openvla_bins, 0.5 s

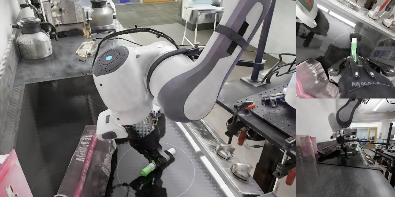R 21 169 668, 25 68 69, 72 35 -60, 17. Camera 515, 0 -85 -53

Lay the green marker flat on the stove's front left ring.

128 128 128 127 127 127 0
